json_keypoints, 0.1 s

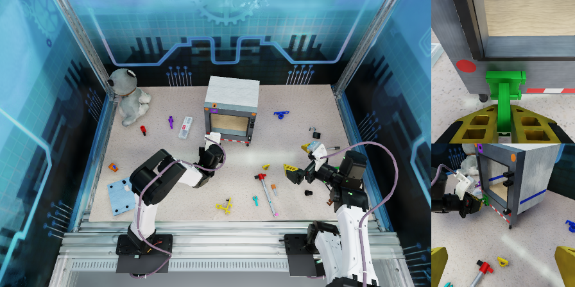R 244 -227 224, 68 66 -31, 70 -72 1, 93. L 404 53 50, 90 -12 -42, -14 -99 -1, 8. Camera -151 34 984, 51 1 -86, 0 -100 -1
{"right": {"points": [161.7, -306.0, 260.3, 204.4, -186.1, 222.8, 283.2, -267.1, 224.2]}, "left": {"points": [296.0, 68.0, 100.4, 401.7, 39.2, 49.5, 405.7, 67.0, 49.8]}}

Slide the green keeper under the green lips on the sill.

{"right": {"points": [161.5, -305.8, 260.1, 204.2, -186.0, 222.6, 283.1, -266.9, 224.0]}, "left": {"points": [294.7, 68.0, 102.3, 396.2, 21.0, 51.8, 406.5, 71.3, 51.7]}}
